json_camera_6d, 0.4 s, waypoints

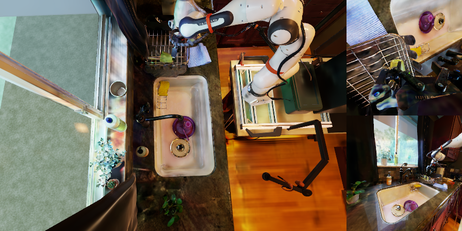R 16 -382 1152, -12 55 83, -30 77 -56, 87. Camera 1233, 0 -22 -98
{"arm": {"position": [0.016, -0.382, 1.152], "rotation": [0.945, 0.320, -0.070, -0.303, 0.772, -0.559], "gripper": 0.087}}

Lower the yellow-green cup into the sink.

{"arm": {"position": [-0.026, -0.459, 1.189], "rotation": [0.943, 0.324, -0.080, -0.312, 0.769, -0.558], "gripper": 0.086}}
